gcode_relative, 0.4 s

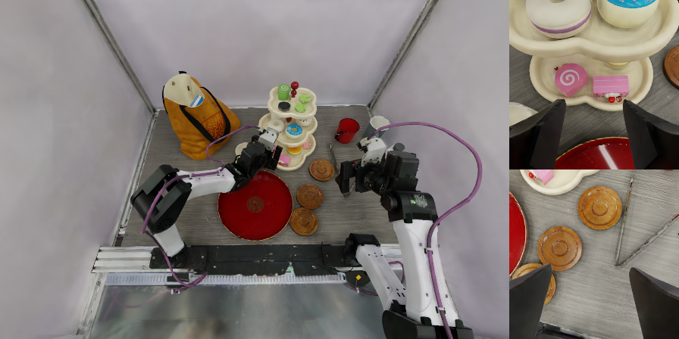R 217 -282 220, 77 21 -61, 26 -97 0, 82. L 372 -33 140, 80 -50 -33, -53 -85 0, 62. Camera -116 16 854, 50 2 -87, -1 -100 -2

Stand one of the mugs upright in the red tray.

T1 G91 G1 X0.0 Y0.0 Z0.0 A0.0 B0.0 C0.0 S82.6
T2 G91 G1 X13.7 Y25.9 Z17.3 A8.6 B12.4 C0.2 S42.9
